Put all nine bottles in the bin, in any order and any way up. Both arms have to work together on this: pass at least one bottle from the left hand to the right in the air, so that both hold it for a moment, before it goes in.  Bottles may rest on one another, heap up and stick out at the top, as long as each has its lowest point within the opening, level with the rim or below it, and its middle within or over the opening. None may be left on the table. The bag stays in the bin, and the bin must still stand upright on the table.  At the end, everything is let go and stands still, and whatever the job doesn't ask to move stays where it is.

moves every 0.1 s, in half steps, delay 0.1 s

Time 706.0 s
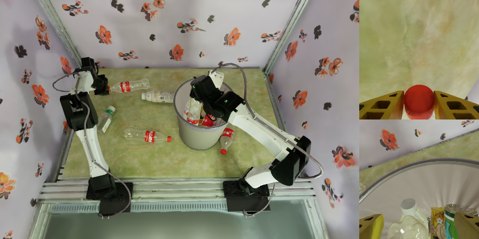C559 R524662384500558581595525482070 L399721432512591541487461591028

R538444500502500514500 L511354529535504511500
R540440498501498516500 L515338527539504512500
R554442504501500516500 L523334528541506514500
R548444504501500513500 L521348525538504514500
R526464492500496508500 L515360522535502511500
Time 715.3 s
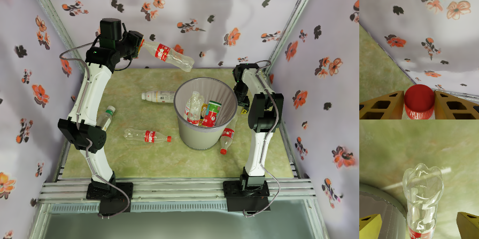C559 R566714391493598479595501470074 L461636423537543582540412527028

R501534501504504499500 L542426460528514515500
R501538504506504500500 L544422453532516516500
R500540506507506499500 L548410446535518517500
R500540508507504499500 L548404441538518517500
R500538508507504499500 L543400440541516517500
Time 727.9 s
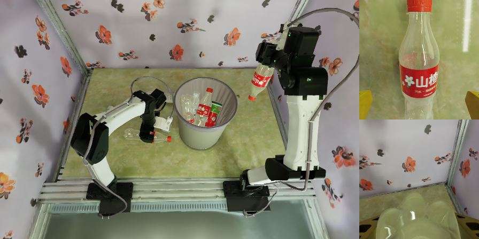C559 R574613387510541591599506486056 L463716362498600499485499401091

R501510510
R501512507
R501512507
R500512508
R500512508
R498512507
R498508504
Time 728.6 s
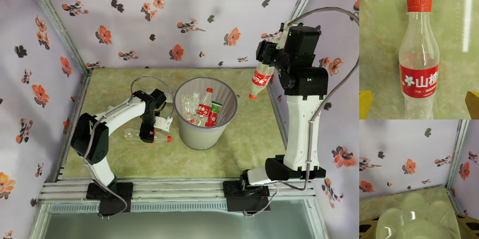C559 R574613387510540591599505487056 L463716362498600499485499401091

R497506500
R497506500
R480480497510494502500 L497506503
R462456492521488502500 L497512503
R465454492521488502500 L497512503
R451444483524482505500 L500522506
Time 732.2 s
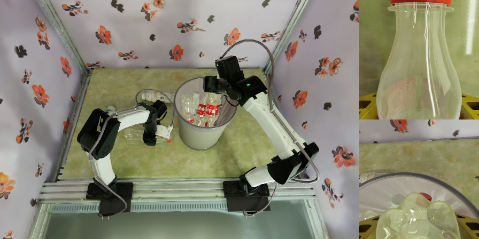C559 R532656386484570570599513510056 L463734362499600500485499401056

R515538486485510490500 L499502501500500500495
R516544485485510490500 L499502501500500500495
R516546485483510488500 L499502501500500500495
R516542485486508488500 L500502500500500500505
R515532486488508490517
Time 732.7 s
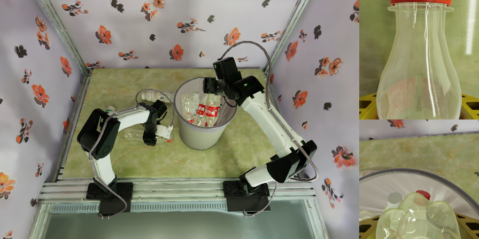C559 R532659387486572568599512507056 L463734362499600500485499401055

R513528485489508491517
R513524485490506493511
R513524485490506493500
R513524485490506490500
R512520486492506491500
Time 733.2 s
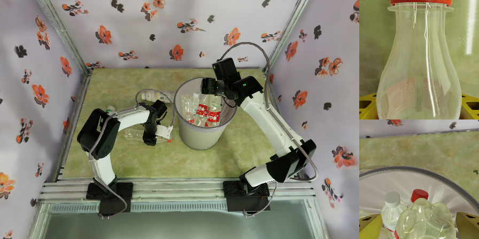C559 R533661386488573567599511506073 L463734362499600500485499401055

R509514489493504493500
R507510493494502497500
R504508499
hold
hold
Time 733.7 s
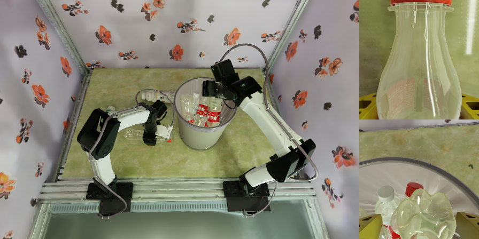C559 R534663385491576564600508504073 L463734362499600500485499401055

R501490499 L494488497
R502480493 L490476495500500503500
R500466489 L472466485503506509500
R499450487 L453458473504510516500
R484432480505494506500 L442452459509520521500
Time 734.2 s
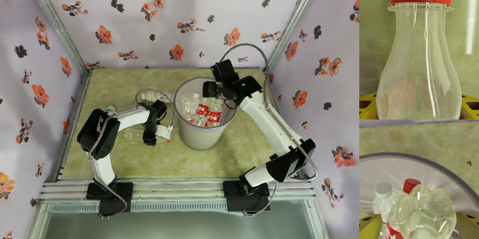C559 R534663384492578563600507504073 L462734361498600500484500401055

R471428469505490509500 L443444452515530524500
R452436460504482510500 L463442458519534520500
R439446456501476513500 L481446468519534518500
R431452453501472516500 L491452473518532516500
R422456450498468518507 L492456477518530516500
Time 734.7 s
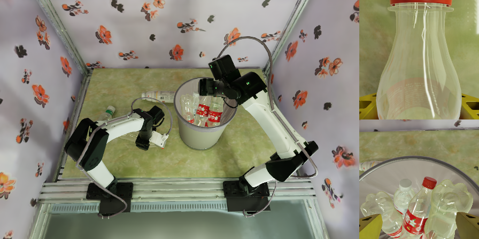C559 R527652378484575564599510512073 L455729355488599510468505406055

R418456448498466521507 L494456479519530515500
R414454447497464523500 L498454480521530513500
R437464463498474518500 L497458489517522509500
R437466460498472518507 L500458492517522506500
R433466453498470518507 L500456492518522508500
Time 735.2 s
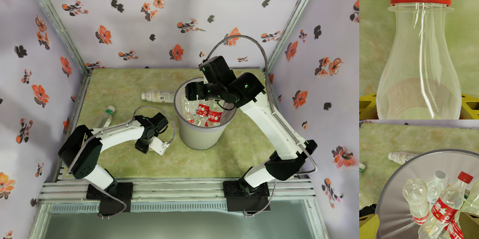C559 R515647369467574558594518529081 L456726352484596521451510413055

R420458444498466521500 L505454487521528508500
R413454440498462524507 L512450489522530506500
R414456438495462524507 L510448490524530505500
R415458437495462524500 L511448495525528506500
R413462437495462521500 L511446495525528506500
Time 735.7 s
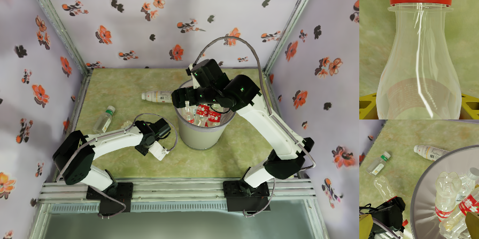C559 R502643360452573549585526546092 L459722349484593532436515424055

R411466435495462521500 L514444498527528505500
R410466437495462521500 L513442496525530504500
R435468454495472518500 L507450499521520502500
R430472461497472517500 L511444500523522501500
R423478462497472517500 L516438499525526501500
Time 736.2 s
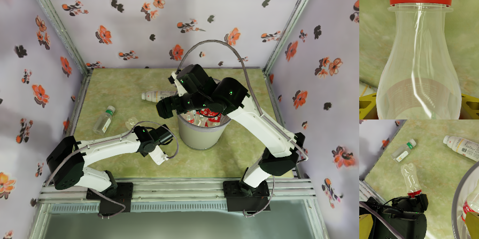C559 R489643350441573535574532559092 L462717348487589543424519438055

R420482462497472517500 L518434496525526501500
R439478473500478517500 L521420494530532499500
R459464486504484518500 L524408494533534500500
R473452492505488520500 L527392491537538498500
R476452492505490520500 L529378492540540498500
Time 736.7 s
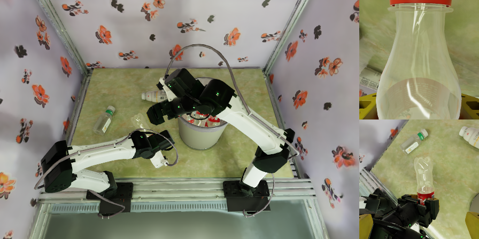C559 R481647346439575526569534564092 L467709345496583556413524458055

R478456494507490519500 L527370491540538498500
R478462494505490517500 L524364491540536495500
R480464497505492514500 L513388493533526497500
R486472497505494511500 L504396493530522497500
R490486498504496507500 L500402494527518497500
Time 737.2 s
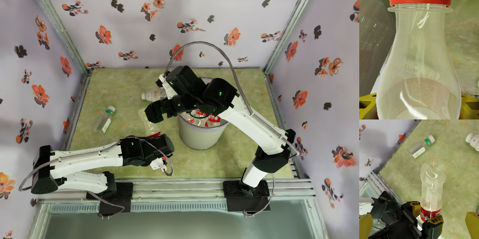C559 R479642345433570526565537566092 L474694342512572569406529485055

R496500498 L502402493526518495500
R500504497 L500404492526516492500
R503508497 L496418496520510492500
R504508499 L494426497517508492500
R506506500 L493428498516506491500
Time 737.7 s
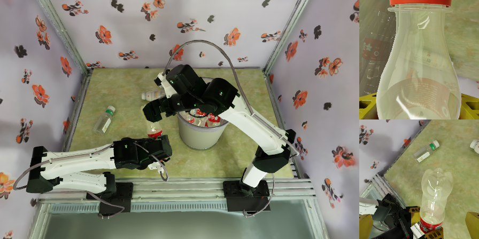C559 R477640345431568525563538568092 L476686340518566573404528499055

R506502500 L493426496516506491500
R506502500 L495426494516506488500
R506500500 L493426496516504488500
R506496500 L493428496516504488500
R506494500 L492430497514504489500
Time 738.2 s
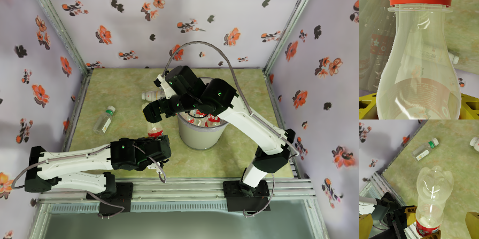C559 R477642345432569525563538568092 L476682339521563575404527504055

R504494502 L490436498513502488500
R503494500 L489442500510500488500
R503494500 L489446500510500488500
R503494500 L489446500509500489500
R503494500 L489446500507500487500
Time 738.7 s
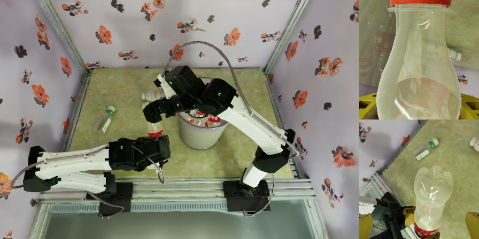C559 R477642345432569525563538568092 L477680339522561576404527507055

R504494499 L490454501507498487500
R503494500 L493474501504498493500
R504496499 L497494500
R503496500
hold
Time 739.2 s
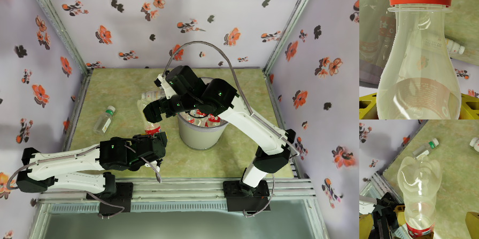C559 R478641345432569525563538568092 L475673339525557578405532508055

L503502500
L503502500
L503502500
L503502500
L503502500
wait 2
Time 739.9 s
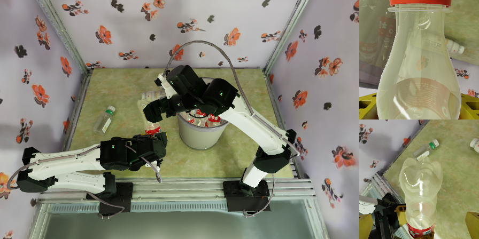C559 R478641345431568525563538568092 L475673339525557578405531508055

hold
R484514507
R470524515503498500500
R456538520
R443550527
R440558527
R443556524
R448550521
R453544517
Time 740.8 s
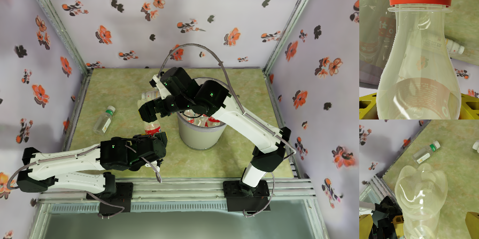C559 R473645347431567525562538568092 L475673339525557578405531507055

R456542517
R459546514
R463546513
R464546512499500496495
R463544513499500496495
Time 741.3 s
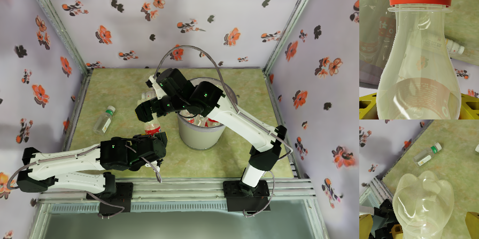C559 R470647349430567526562538569092 L475673339525557578405531507055

R463546513499500496490
R466544513499500496490
R471538511500500497490
R474534508500500497490
R476534506500500497490
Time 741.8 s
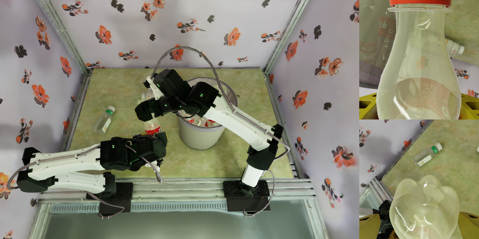C559 R468649350430567525562538569075 L475673339525557578405531507055

R476534506499500496490
R477534508499500496490
R479530504499500496490
R483522500499498499490
R489514497499498499490
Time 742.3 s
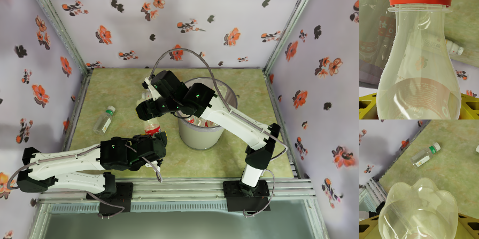C559 R466651351431567527563537568058 L475673339525558578406532506055

R490512495499498499490
R492512497499498499490 L504498499
R493512498499498499495 L504498499
R493512498499498499495 L504498499
R496510498499500499495 L506498500
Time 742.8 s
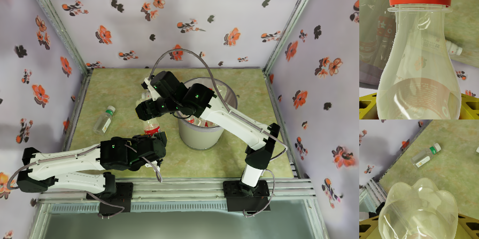C559 R465651351431567527563537569057 L475674339524558578405532505055

R496510498499500499505 L506498500
R496510498 L506498500
R496510498 L506498500
R496510498 L506498500
R496510498 L507498499
R496510498 L506498500
R497510497 L506498500
R496510498 L506498500
R496510498 L506498500
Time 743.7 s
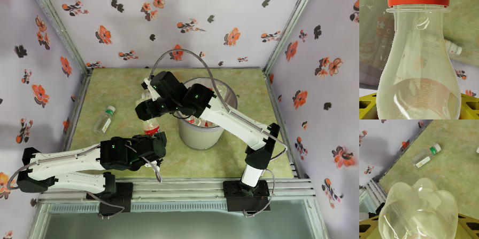C559 R465651351431567527563537569057 L474674339524558578405531506055

R497510497 L507498499
R497510497 L506498500
R497510497 L507498499
R497510497 L507498499501502499530
R497510497 L506498500501502499530
R499508499 L503498500500498494517
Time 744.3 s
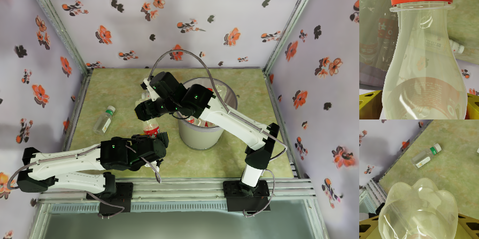C559 R464653351431567526562537569057 L476673339525557578405529510076

R508492503 L492504500496492496500
R508488503 L490504501497492494500
R508490503 L490504501497492494500
R508488503 L486492485496492496500
R508490503 L481482468497494497500
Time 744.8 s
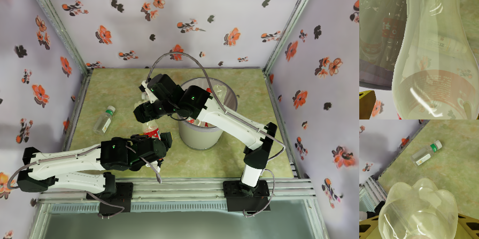C559 R464654350432568526562537569057 L476673339527557578405531510085

R508488503 L474466453494498497500
R507490504 L468454448490498495500
R507490504 L453444453482500490500
R507490504 L440440454475502485500
R507490504 L426446460468504484500
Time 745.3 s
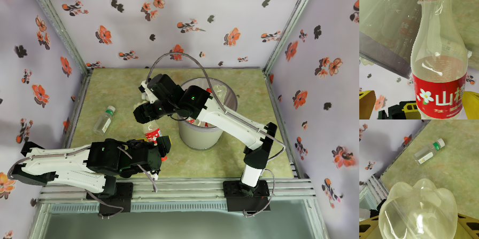C559 R463654349431568523561538569057 L477663329536557573410543511085

R507490504 L419452461461508482500
R506490503 L417454468460508480500
R507490502 L422458472460506480500
R506490500 L428458485462496481500
R504490499 L437458494464488479500
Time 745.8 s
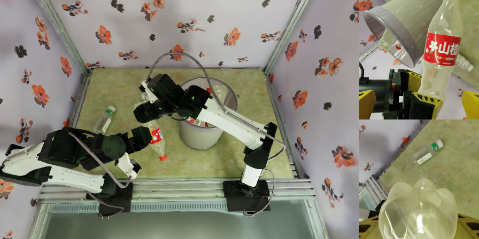C559 R464654350431568525562537569057 L466646324554559561425566503085

R503490497 L446458510469480479500
R503492497 L458464517474474481500
R503494497 L470470526478470485500
R503496497 L482472531481470485500
L488474539481466485500
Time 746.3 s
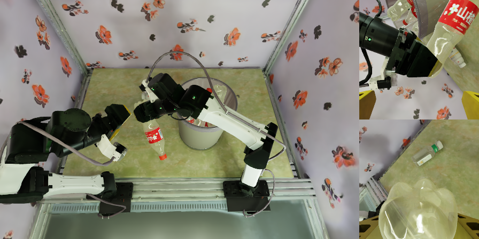C559 R464653350431568525562537569057 L455631331553553567443580482085

L489474544482466484500
L486468549485466481500
L486466552488466478500
L484464556489468474505
L486462560492470471505
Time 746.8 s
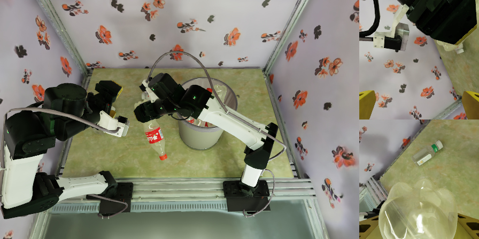C559 R464653350431568525562537569057 L450622343537551578461585464086

L485464566495472472500
L491464566495476472500
L499474551496484476500
L498478554496486476500
L495486562495486477500
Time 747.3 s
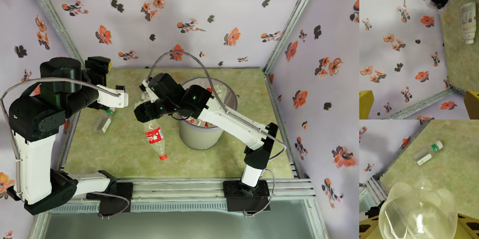C559 R464653350431568525562537569057 L444615358524548585481588456089

L488484563495486477500
L494492569494490479500
L498506574491494479500
L499516578488494478500
L505528578484496480500
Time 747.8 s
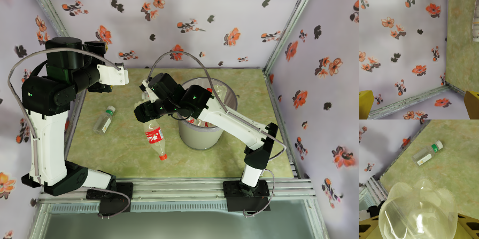C559 R464653350431568525562537569057 L440614373516549586495587451089

L511534575484500480500
L512540574482502481500
L510530551485502484500
L514536550485504484500
L516544549483506485500
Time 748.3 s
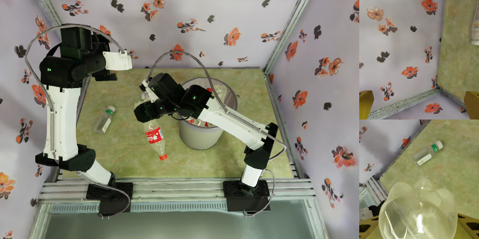C559 R464653350431568525562537569057 L439622389516556581503582443089

L515556557479504484500
L514552550482504487500
L518558549479506487500
L519560543479506487500
L521568549476506487500
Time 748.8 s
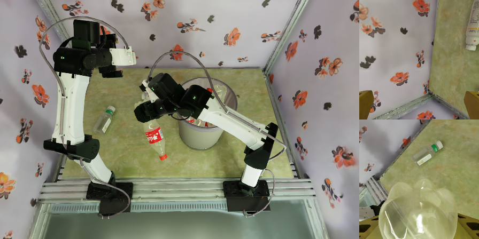C559 R464653350431568525562537569057 L440631399518563575505576435089

L517558542479506487500
L519564537478506488500
L520566533478506488500
L523574536476506487500
L520564530478506488500
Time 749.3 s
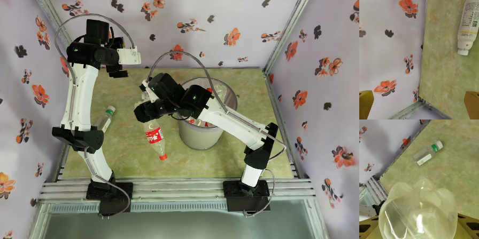C559 R464653350431568525562537569057 L443643407521571567506568426089

L522572529475506488500
L523576528475506488500
L528586526472508488500
L524572519476506489500
L525578518475506488500
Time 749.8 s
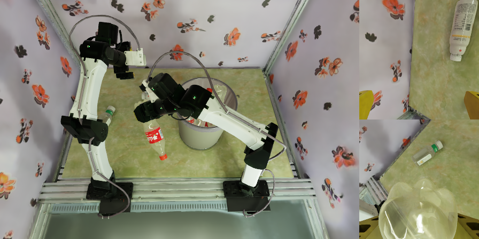C559 R464653350431568525562537569057 L446656414524578558505559419089

L529582516473508489500
L533594518471508489500
L529584511472508491500
L529586508473508489500
L535580502473510489500
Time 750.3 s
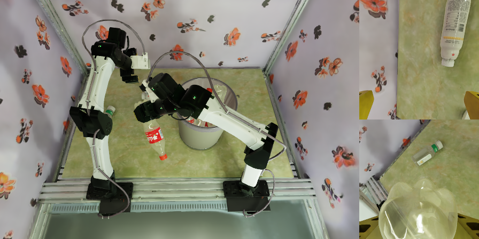C559 R464653350431568525562537569057 L448670420525584548504549413089

L540590504472510488500
L537588501472510491500
L537594498472510491500
L537592495472510491500
L541598494469510491500
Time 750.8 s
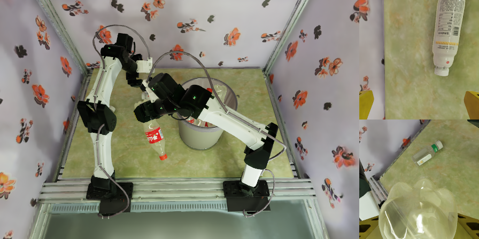C559 R464653350431568525562537569057 L452683423527588540502541409089

L534592490471510492500
L534598487471510492500
L534588484472510491500
L536590483472510491500
L534596481471510492500
